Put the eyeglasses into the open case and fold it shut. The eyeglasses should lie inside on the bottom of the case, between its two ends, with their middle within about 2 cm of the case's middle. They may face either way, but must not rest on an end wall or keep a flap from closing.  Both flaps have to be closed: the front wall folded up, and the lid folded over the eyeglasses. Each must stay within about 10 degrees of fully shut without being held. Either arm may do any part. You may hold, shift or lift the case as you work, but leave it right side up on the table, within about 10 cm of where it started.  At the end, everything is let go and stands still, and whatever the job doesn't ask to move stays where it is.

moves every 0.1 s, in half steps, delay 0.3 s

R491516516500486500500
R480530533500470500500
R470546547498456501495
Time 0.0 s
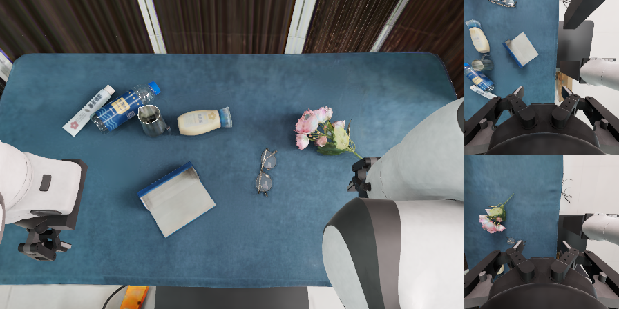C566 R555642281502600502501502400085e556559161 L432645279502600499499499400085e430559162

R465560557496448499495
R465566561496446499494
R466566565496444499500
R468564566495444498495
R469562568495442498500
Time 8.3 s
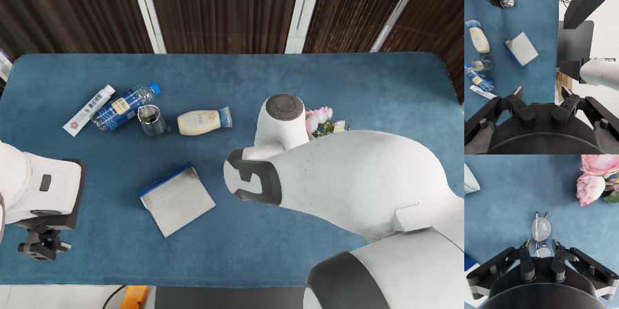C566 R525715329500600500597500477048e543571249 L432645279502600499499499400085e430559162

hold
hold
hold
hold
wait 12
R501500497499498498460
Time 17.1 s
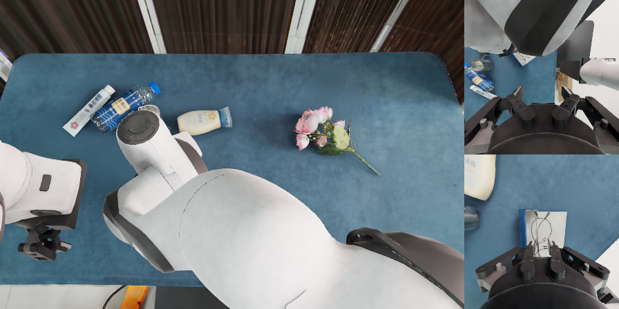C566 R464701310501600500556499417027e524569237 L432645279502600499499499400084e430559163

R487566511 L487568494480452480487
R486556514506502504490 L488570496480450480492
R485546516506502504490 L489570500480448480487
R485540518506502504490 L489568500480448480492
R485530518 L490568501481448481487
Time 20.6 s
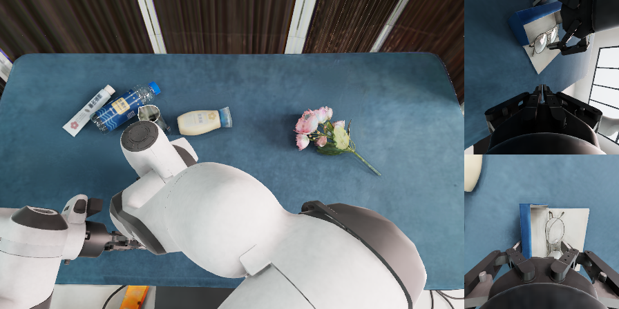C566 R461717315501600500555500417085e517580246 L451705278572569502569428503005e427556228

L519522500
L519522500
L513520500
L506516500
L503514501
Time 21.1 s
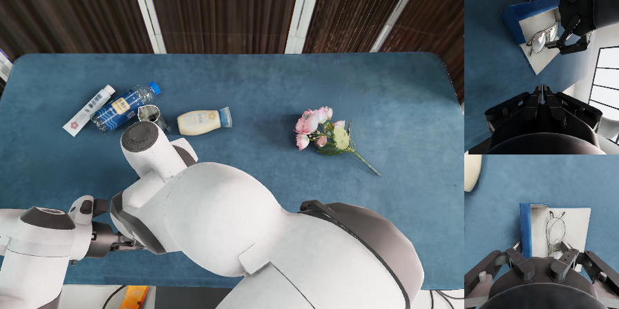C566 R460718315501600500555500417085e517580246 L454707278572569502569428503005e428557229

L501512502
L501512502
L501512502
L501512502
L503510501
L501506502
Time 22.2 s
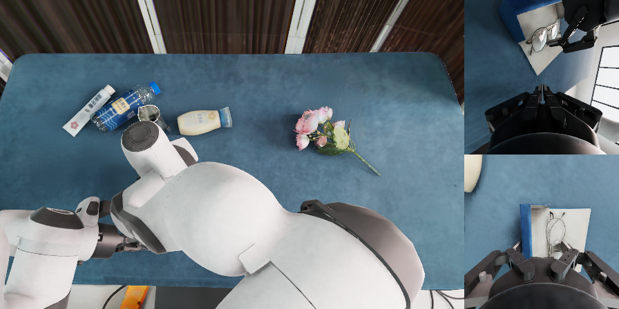C566 R461718315501600500555500417085e517580246 L456709278571571502571429502005e429558231

hold
R499496503498500501494
R498494507498500501494
R497492510500500500488
R496490512500500500492
R493488511498498501484
R493488511497498499490
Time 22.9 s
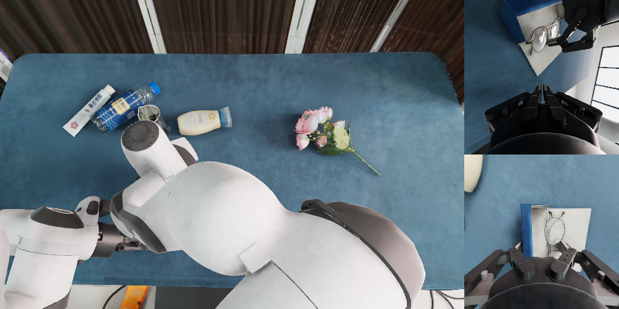C566 R460717316500600500555500417078e517580246 L456709278571571502571429502005e429558231

R493490511497498499481
R494490508497498497489
R496494506497498497479
R496496506497498497488
R499498503495498498460
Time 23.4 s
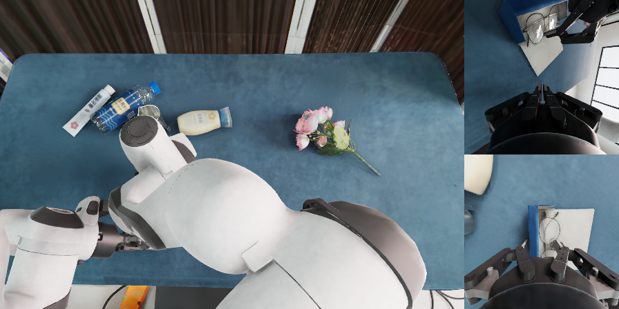C566 R459715318499600502555502416055e518580246 L456709278571571502571429502005e429558231

R500500500495498498460
R500502500495498498462
R500502500495498498463
R500502500497498497464
R500502500497498497464
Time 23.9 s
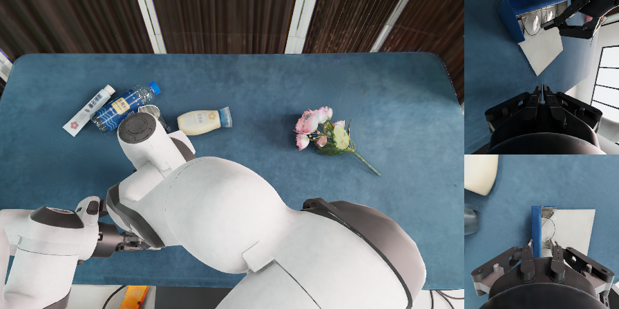C566 R458714319499600502555502416037e518580246 L456709278571571502571429502005e429558231

hold
hold
hold
hold
hold
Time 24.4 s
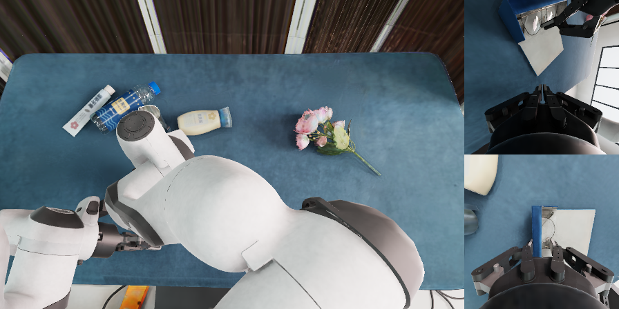C566 R458714319500600501555501416036e517580247 L456709278571571502571429502005e429558231

hold
hold
hold
hold
hold
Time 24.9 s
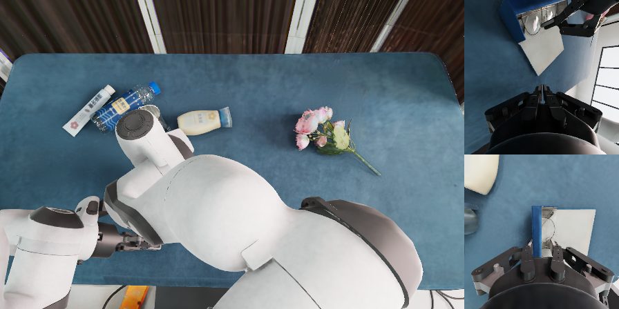C566 R458714319500600500556500417036e517581246 L455709278571571502571429502005e429558231

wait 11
R501492497498512501490 L500500500
R501480497498524501490 L499500503
R501480497498538501490
R501480497500552500490
R499480498498558501490
R499480498496562501490
R498478501484556497490
R497476503473552495490
R495474510464546496490 L500500506
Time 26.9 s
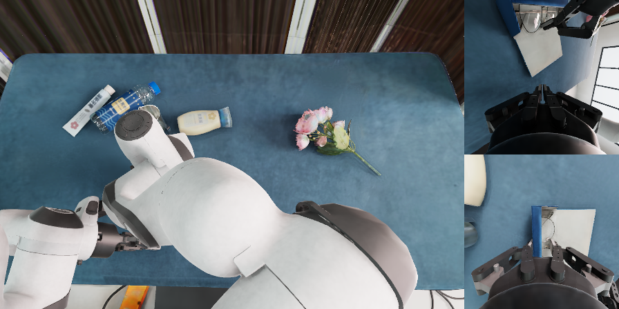C566 R458715319501600500538500407036e516581246 L455709278571571502571429502005e429558231

R488474521461544497490 L500500511
R486476526457536498490 L499500528
R483478529453528500490 L498500543
R479480531449520501490 L499502551
R477482531448516502490 L499506551
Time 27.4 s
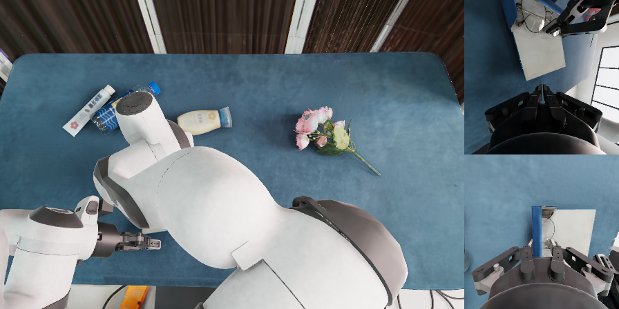C566 R460713317505598481512481403036e515584248 L455709278571571502571429502005e429558231

R475484532455512503490 L499512545
R473486533462510505490 L500514540494502500495
R474486528479508507490 L502516529494502500514
R474482522494508508490 L503516520494502500500
R476482515516506509490 L502516512
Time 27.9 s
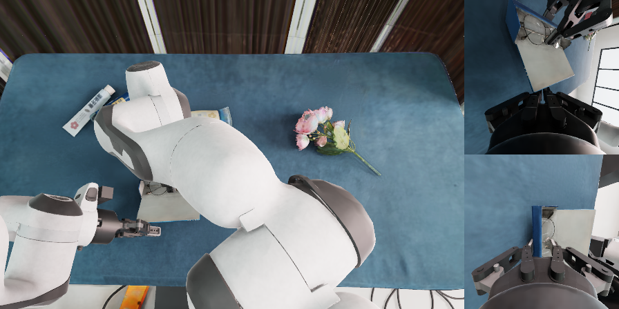C566 R461712318506588453503453412036e515598258 L455707286571571504571429501004e429558232

R477480508531506508490 L503514508494502500492
R482482502545506507490 L504514505494502500486
R489484493553506507490 L503512503496502499490
R500484487558504503490 L503512503
R508484480560504502490 L503510503
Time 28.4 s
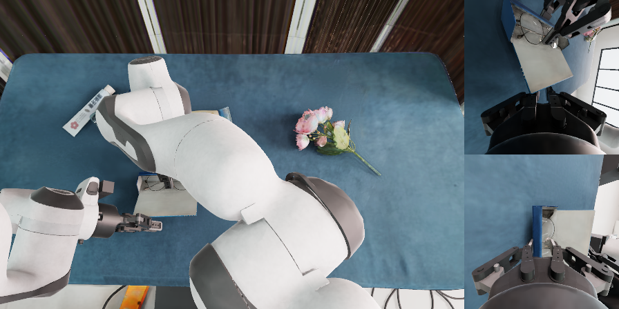C566 R459713321504588453503453412035e515602260 L454708289571571504571429501011e429559235

R513486478556506501490 L503506501
R515486478552506503490 L503500503
R515490478539506503490 L503498503
R516492479528506501490 L503496501
R515496482515508501490 L502498499
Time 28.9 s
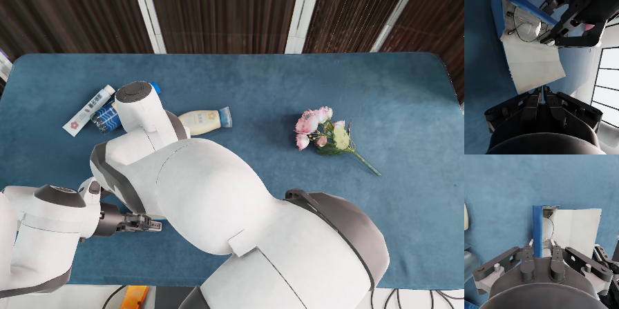C566 R456714322501599485505485401034e514587250 L455710289571571502571429502005e429561237

R515498484509508501490 L501498497
R514500486504508501490
R514500486503508501490
R514500486502508499514
R514500486502508499513
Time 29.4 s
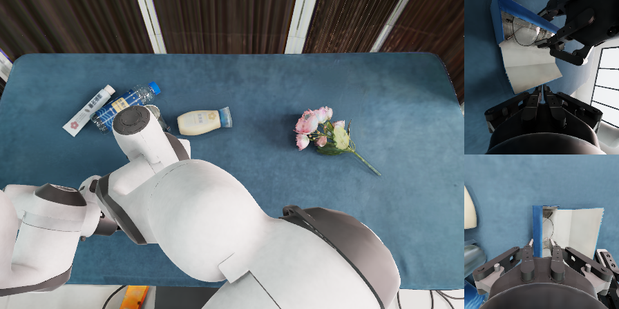C566 R456715321500600499506499400034e513582245 L455709290571570502570429502005e429561237

R514500486502508499513
R512496492503508501507
R504488501505508502500
R502486499504506501500
R502488499
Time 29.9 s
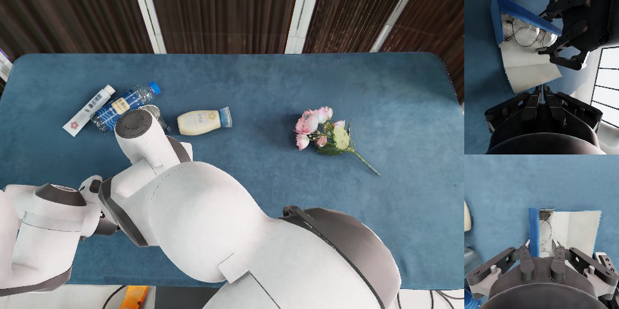C566 R458716319501600498505498400047e513582245 L455710290571570502570429501005e429561237

R502488499
R499490498
R497492499
R498494501
R498472501
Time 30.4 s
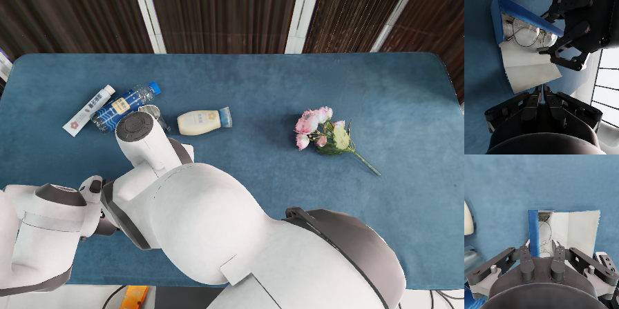C566 R458716319501600500502500400046e514581244 L455710290571570502570429502005e429561237

R498450501
R500424500
R505406496
R508418493
R523418492 L500500511
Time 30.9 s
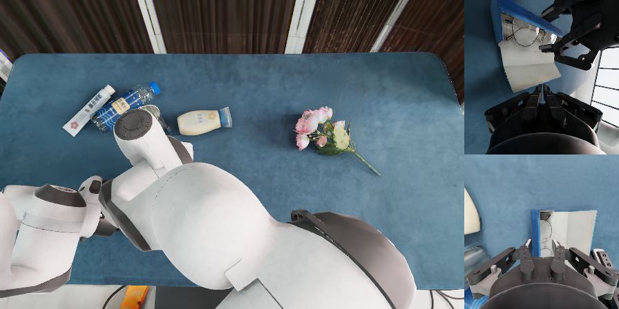C566 R458711320500600502502502400046e515579243 L455709289571570502570429501005e429560237

R537420491495500498500 L498500520
R540438492495500498500 L499500522
R560444496495500498514 L499498532
R577450496494500496514 L499498539
R582458496494498496511 L498498541
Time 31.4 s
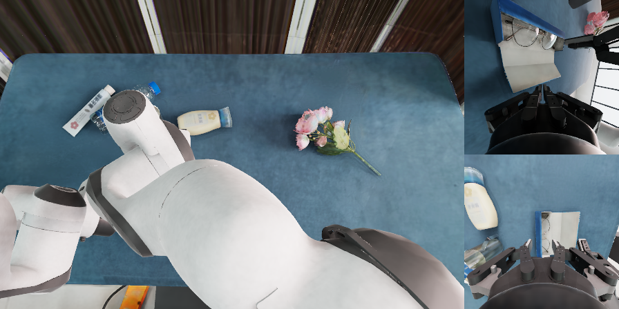C566 R459694320499600502502502400046e521571237 L455709290571570502570429502005e429560237

R590462496495496498511 L498500543
R596464496495494498508 L498500543
R597466493495494498508 L500502540
R600466494495494498509 L500498540
R602466494495494498508 L501496538
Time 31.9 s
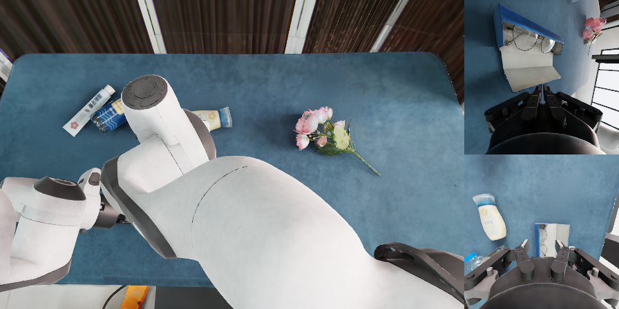C566 R470687320499600502500502400064e527565233 L455707294571571503571429502005e429560237

R597466493495494498506 L503494537
R599466492494494500508 L503492537
R599466492494494500508 L505492537
R597466493494494500508 L504492535497504497495
R568474493496494499500 L503492539497504497514
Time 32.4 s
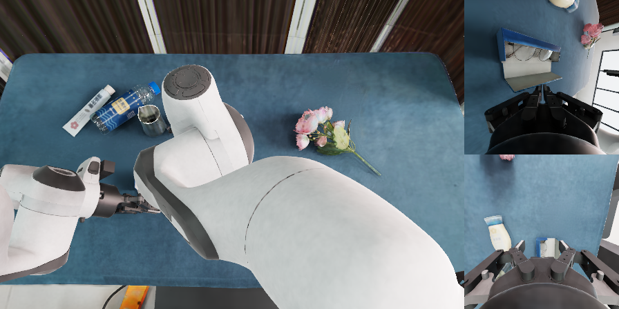C566 R487682321500600502500502400077e535560229 L454705300570572504572430502005e429560237

R540484492496494499500 L503494545497504497500
R516492492496494499500 L504500552497504497500
R506498494495494498500 L502506559497504497492
R505498496495494498500 L501518557495504498486
R503498497496494499500 L501526551494504496489
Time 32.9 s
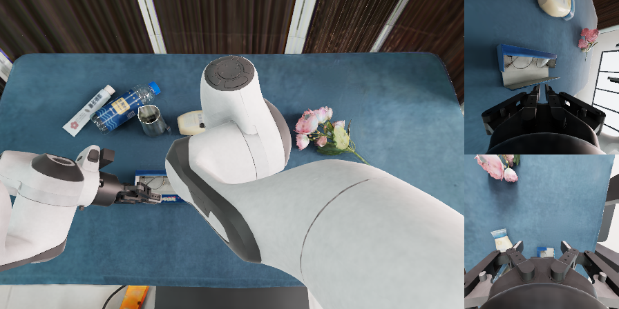C566 R500677321500600502499502400085e542557224 L454701306570572504572430502016e429561237

R502498499496494499500 L502530542494504496500
L503534533494504496500
R499496504 L503534527497504497500
R498496507 L502534523497504497495
R498496507 L503534520497504497514
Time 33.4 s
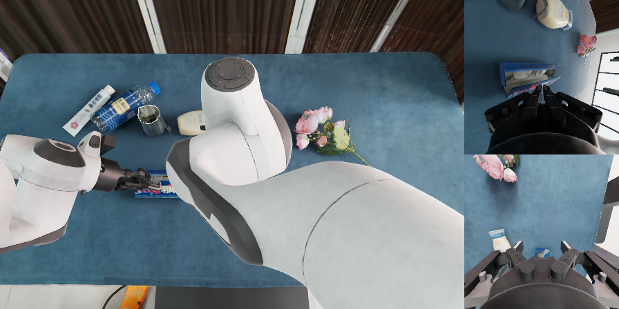C566 R501678320501600501502501400085e542557224 L454701314570572504572430502005e429563241

R498500505 L502536518
R497502503 L503536516
R496504501 L502534512497504497492
R496504499 L501530510497504497486
R496504499 L501526508499502496490
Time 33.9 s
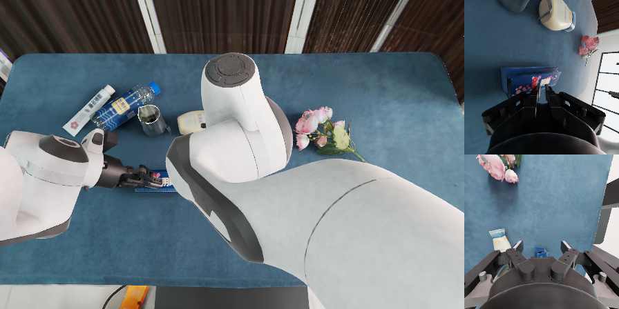C566 R501677320501600500503500400085e542557224 L454703316570572504572430502016e429565244

R496504499 L501522510
R498504501 L501518510
R498504501 L501518510
L503516509
L502514506
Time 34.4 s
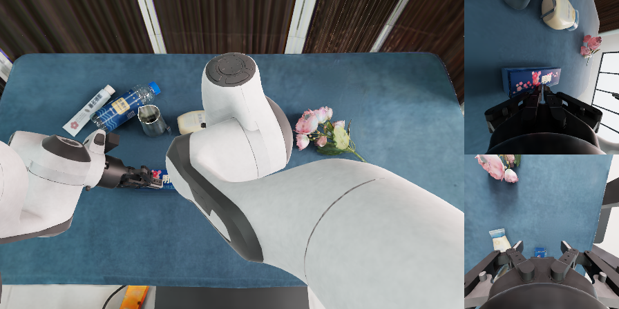C566 R501677320500600500502500400085e542557224 L454705316570572503572430503005e429566246

L502514499
L501512497
L503508497
L503508497
L503508497
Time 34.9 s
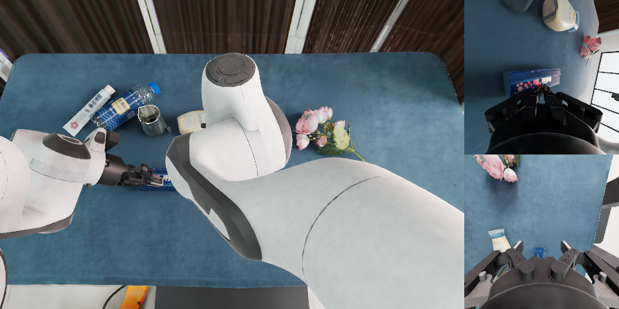C566 R501677320500600500502500400085e542557224 L454707318571571502571429502005e429567248

L503508497
L497480497
L492452494
L480422490501502502514
L467392484501502502507
L444368473499500503540
L426354458499498503534
L414348443499496503540
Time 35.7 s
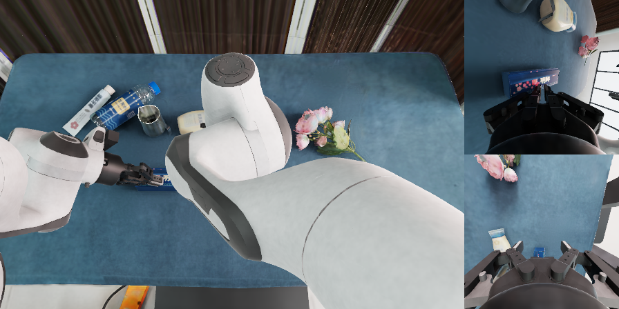C566 R501677320500600500503500400085e542557224 L453703318571570501570429501017e428566245

L436384444499496503540
L436386440499496503540
L463420449497496503540
L479446459497498503532
L492466467497498503523
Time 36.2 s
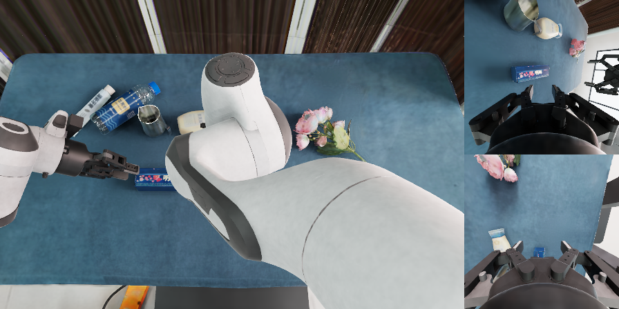C566 R501677320500600500503500400085e542557224 L440684316571570502570429500048e425559233

L500478470496498501514
L501482472
L500482475
L497482480
L497482486
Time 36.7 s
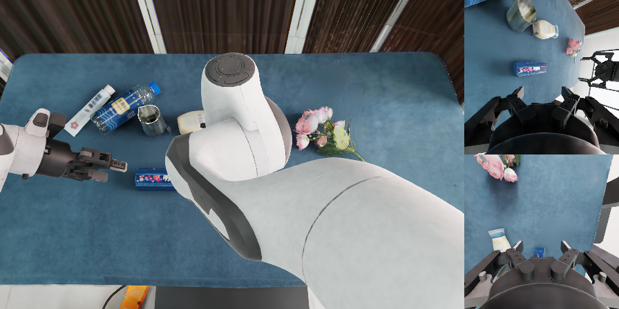C566 R501677320500600500503500400085e542557224 L437678313572570502570428500085e424556226

L497488492
L499494496
hold
L499504503
L499506504
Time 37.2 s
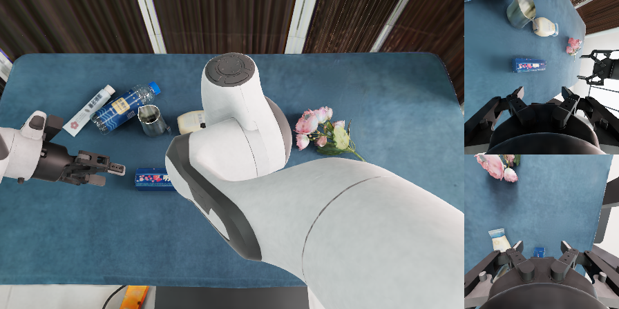C566 R501677320500600500503500400085e542557224 L437675310571570502570429502085e425555222

L499506504
L499506504
L499506504
L499506504
L499504504
L499504504
L499502504
L498500507
L498500507
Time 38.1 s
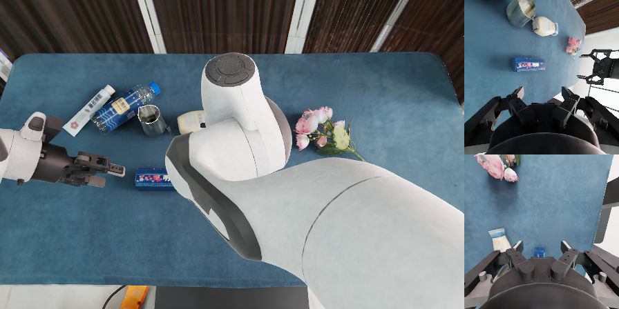C566 R501677320500600500503500400085e542557224 L437675309571570502570429502085e425554222

L498500507
L499500504
hold
hold
hold
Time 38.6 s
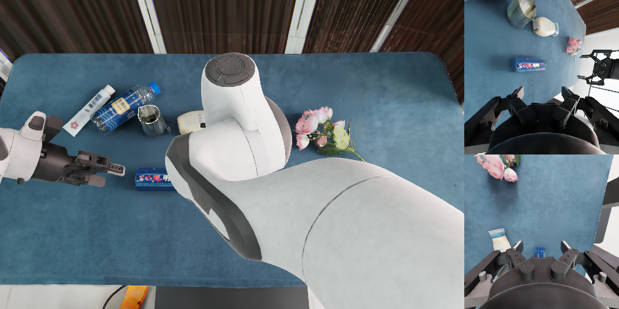C566 R501677320500600500503500400085e542557224 L437675310571571502570429502085e425555222

hold
hold
hold
hold
hold
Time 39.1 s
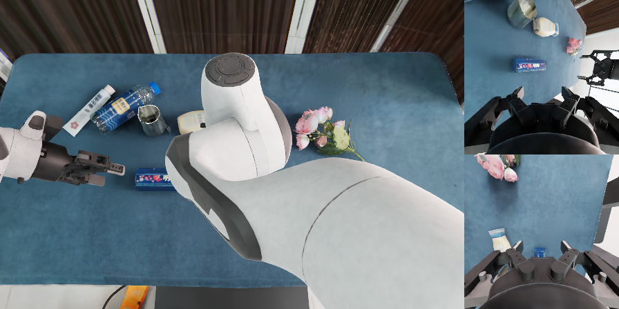C566 R501677320500600500503500400085e542557224 L437675310571571502571429502085e425555222

hold
hold
hold
hold
hold
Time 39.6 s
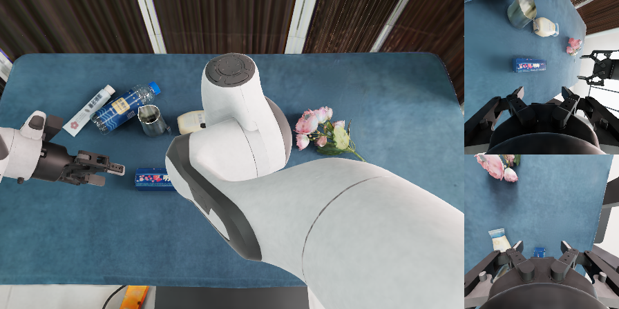C566 R501677320500600500503500400085e542557224 L437675310571571502571429502085e425555222

hold
hold
hold
hold
hold
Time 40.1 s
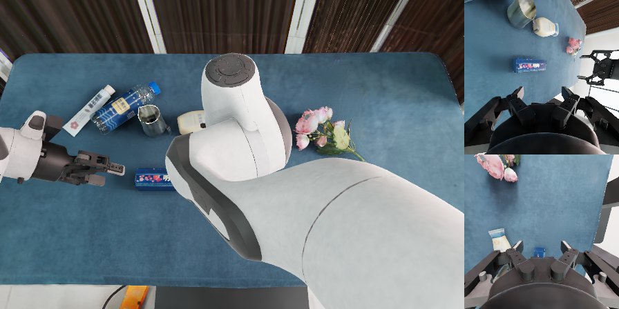C566 R501677320500600500503500400085e542557224 L437675310571571502571429502085e425555222

done
